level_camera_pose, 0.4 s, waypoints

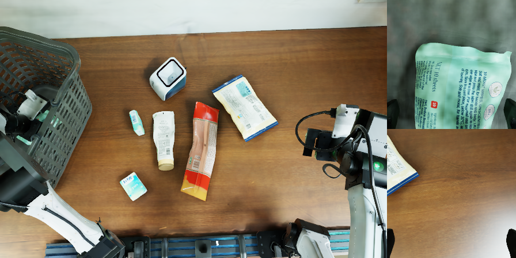R 344 705 246, 10 83 55, 99 -4 -12, 97. L -492 867 349, 8 94 32, 88 8 -46, 92. Camera 919, 0 93 36, 100 0 0
R586676311510583555599496488097 L377717337508594532588508454092

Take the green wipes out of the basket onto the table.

R586676312510583555599496488097 L377719336508595530589507455050
